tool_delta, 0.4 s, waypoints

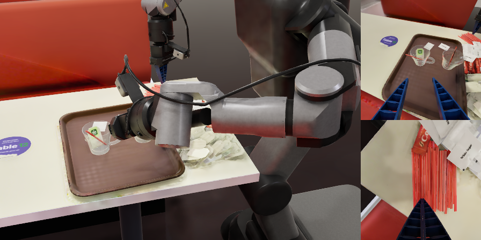R -64 712 1389, 6 98 -17, -50 -12 -86, 0. L -141 570 868, -49 53 69, 81 -1 58, 46. Camera 739, 0 53 85, 100 0 0

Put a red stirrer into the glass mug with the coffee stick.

R498499508500500501500 L500500500500500500501
